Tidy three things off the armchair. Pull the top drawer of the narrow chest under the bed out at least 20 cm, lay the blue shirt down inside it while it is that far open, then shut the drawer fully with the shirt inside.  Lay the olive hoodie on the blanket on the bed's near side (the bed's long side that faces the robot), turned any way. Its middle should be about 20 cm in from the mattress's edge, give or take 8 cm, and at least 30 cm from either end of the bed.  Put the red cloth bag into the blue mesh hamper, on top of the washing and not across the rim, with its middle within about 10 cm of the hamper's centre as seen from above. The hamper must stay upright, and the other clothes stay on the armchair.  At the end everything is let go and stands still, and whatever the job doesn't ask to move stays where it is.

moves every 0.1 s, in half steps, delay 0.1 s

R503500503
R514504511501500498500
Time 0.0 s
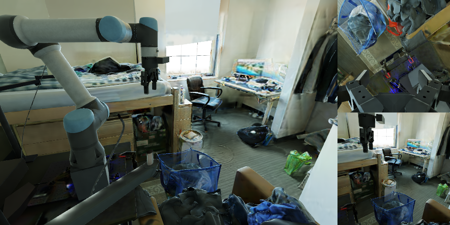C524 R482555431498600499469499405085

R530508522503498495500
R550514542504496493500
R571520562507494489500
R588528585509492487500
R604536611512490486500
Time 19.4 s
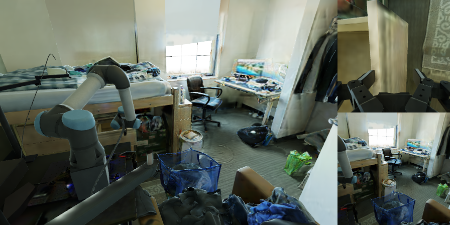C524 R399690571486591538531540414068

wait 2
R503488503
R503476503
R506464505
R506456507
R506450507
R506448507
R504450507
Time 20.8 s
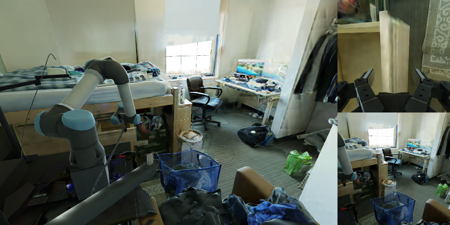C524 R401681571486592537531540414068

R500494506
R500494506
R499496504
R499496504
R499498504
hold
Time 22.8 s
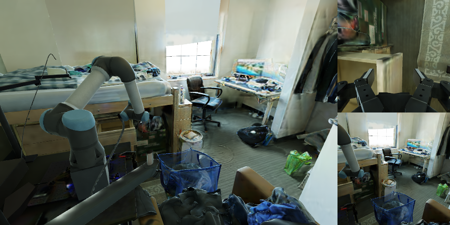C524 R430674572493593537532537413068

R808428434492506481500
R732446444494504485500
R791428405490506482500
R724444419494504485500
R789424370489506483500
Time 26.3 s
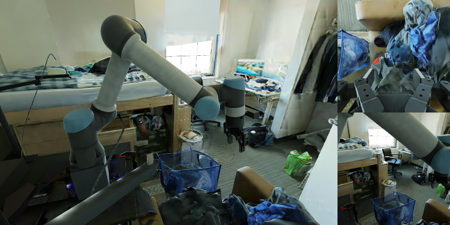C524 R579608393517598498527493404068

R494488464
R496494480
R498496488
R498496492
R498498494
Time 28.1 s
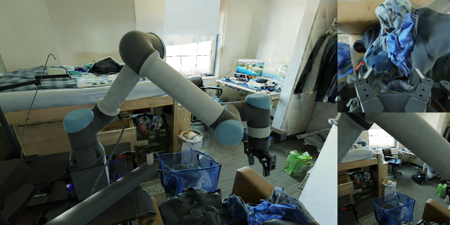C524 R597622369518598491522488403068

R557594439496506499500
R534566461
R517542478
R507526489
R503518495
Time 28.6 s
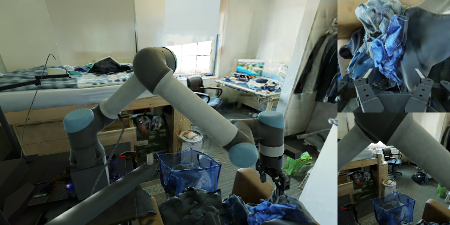C524 R605633360518598489520485403068

R501514498
R500512500
R500508500
R500504500
hold
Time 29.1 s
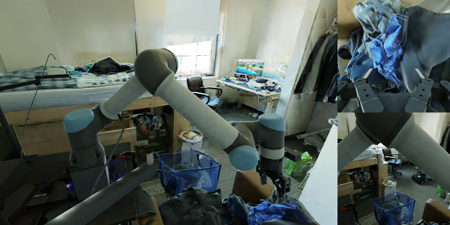C524 R606636359518598489519485403068

hold
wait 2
R502510501500500500505
R506522500501500502505
R509532502501502502505
R511540501499502502505
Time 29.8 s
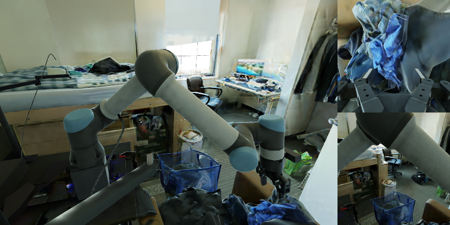C524 R606637359517598489519485403070

R513546502
R513548502
R514548504
R514542504
R514542504498502501500
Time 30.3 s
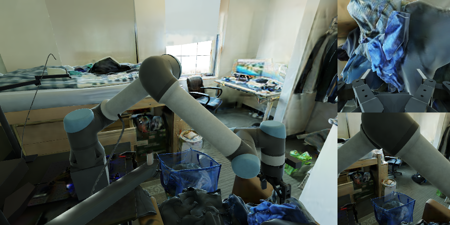C524 R608643359516598488518485403073

R514544504
R514546504
R514548504
R514548504
R514548504498502501500
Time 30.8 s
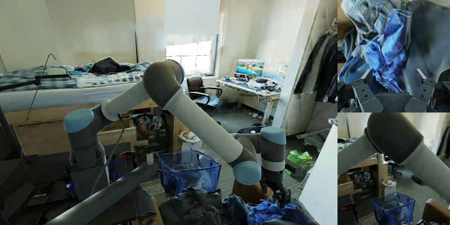C524 R610650359516598487517484403073

R514548504
R512544505
R512542505
R509538503
R509536503
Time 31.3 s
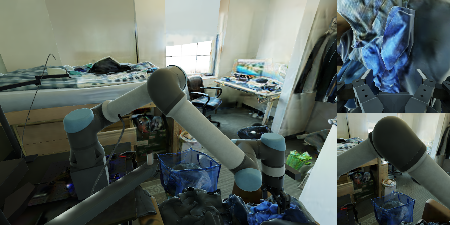C524 R611656358515598486516484403073

R509534502
R507532502
R507530502
R507528502
R505522503
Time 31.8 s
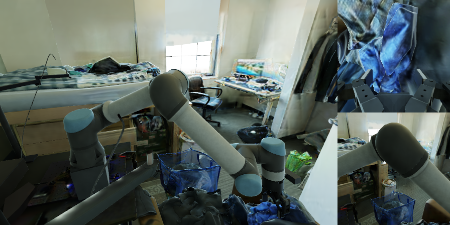C524 R612661358515598486516484403073

R505520503
R505518503
R505518503
R503516503
R503516503
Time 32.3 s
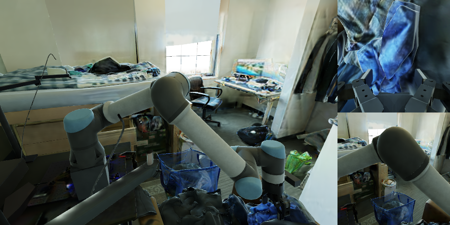C524 R613664358515598486516484403073

R502514501
R502512501
R502512501
R502510501
R502510501
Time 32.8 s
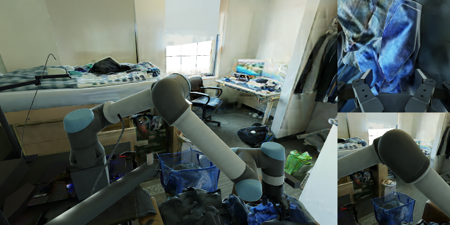C524 R613666358515598486516484403073

R502510501
R502510501
R502510501
R502510501
R501510502
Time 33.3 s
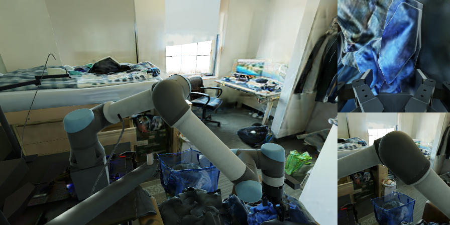C524 R614667358515598486516484403073

R501510502
R501510502
R502508501
R502506501
R502504501
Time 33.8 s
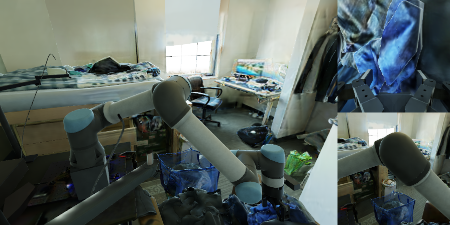C524 R614668358515598486516484403073

hold
hold
hold
hold
hold
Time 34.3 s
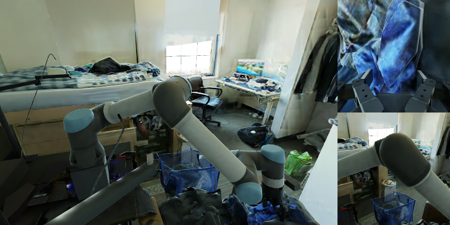C524 R614669358515598486516484403073

hold
hold
R499500502500502500460
R498500501500502500460
R498500501500502500460
hold
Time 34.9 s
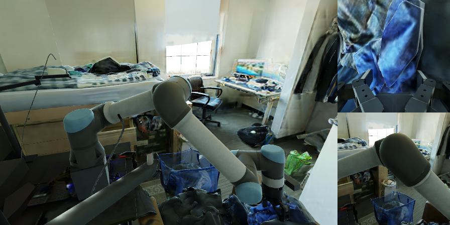C524 R614669358515598486516484403068

R498500501501500502460
R498502501501500502460
R499502502501500502466
R499502502501500502467
R497502503501500502474
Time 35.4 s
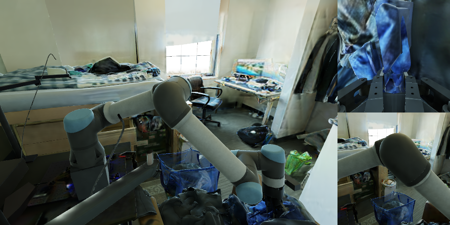C524 R614668358516598486516483403025

R496504501501500502476
R496504499501500502476
R496504499500500500476
R498502499
R498502499
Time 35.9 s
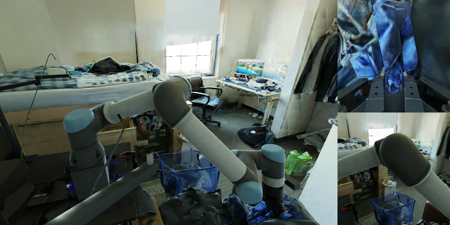C524 R614668358515598486516484403024

R498502499
R498502499
R498502499
R496502499
R496502499
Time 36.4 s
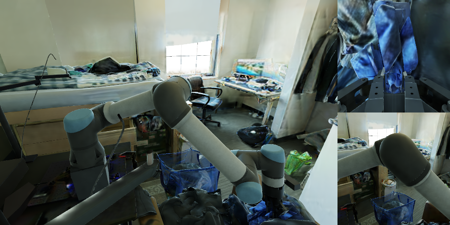C524 R614668358516598486516483403024

R496502499
R498502499
hold
hold
hold
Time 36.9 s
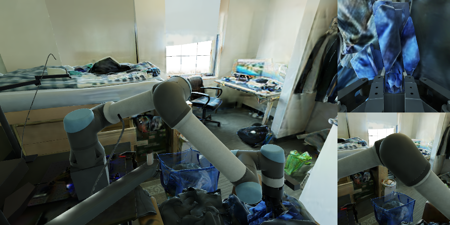C524 R614669358516598486516483403023

hold
hold
hold
R498502499501500502479
R498502499501500502485
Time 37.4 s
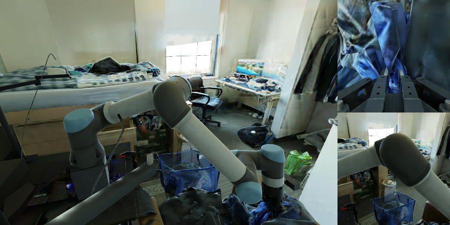C524 R614669358516598486516483403015

R498502499501500502490
R498502499501500502490
R498502499500500500490
hold
hold
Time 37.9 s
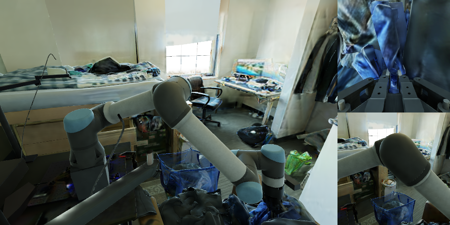C524 R614668358515598486516483403010

R496490501
R495478504
R493468504
R492456507
R493448506
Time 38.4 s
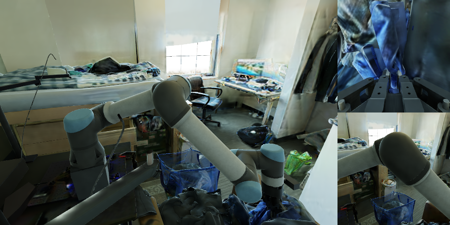C524 R613668358515598486516483403010

R495454506
R497450505
R497448505
R497444505
R497440505
